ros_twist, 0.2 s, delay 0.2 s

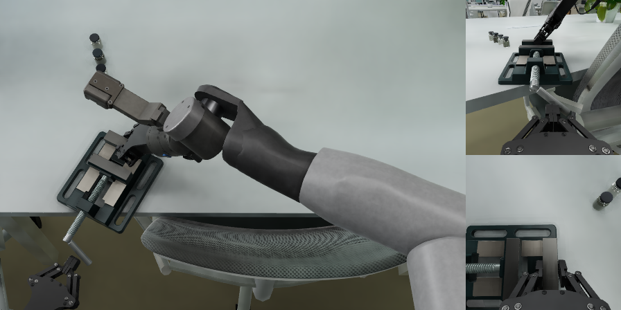R 499 192 46, 26 56 -78, 91 -42 0, 21. L 296 265 10, 90 -44 -5, -44 -90 0, 0. Camera 146 -6 867, 38 1 -93, 3 -100 0

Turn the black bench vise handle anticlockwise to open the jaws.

right_twist: {linear: {x: 0.000, y: 0.000, z: 0.000}, angular: {x: 0.00, y: 0.00, z: 0.00}}
right_gripper: {position: 0.014}
left_twist: {linear: {x: 0.008, y: 0.013, z: -0.028}, angular: {x: 0.00, y: 0.00, z: 0.00}}
left_gripper: {position: 0.000}
